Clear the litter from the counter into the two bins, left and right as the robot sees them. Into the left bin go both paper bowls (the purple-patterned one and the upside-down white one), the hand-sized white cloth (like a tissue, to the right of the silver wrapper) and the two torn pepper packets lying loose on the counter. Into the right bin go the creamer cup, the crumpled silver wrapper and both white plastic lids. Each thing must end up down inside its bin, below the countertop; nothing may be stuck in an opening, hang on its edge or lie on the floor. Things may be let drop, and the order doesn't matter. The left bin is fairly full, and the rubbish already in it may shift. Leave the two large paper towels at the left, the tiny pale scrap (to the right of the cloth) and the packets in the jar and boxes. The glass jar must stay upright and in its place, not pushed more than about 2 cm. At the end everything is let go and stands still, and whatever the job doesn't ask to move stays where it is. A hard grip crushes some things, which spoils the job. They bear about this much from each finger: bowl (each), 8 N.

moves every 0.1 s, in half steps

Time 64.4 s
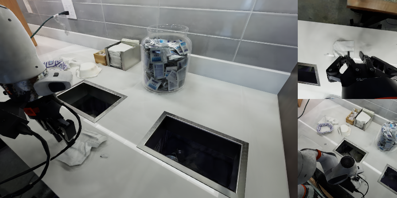C538 R439593316508600496410509542044e359446286

R514500506
R507500504
hold
hold
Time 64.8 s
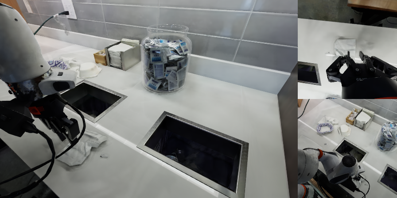C538 R440593317508600496410509543044e361446286

hold
R497498497
R497498497
R497498497
R497498497
R497498497
R497498497
R497498497
R497498497
R498498499
R498498499
R498498499
R498498499
R492502500
R488504503
R490508503
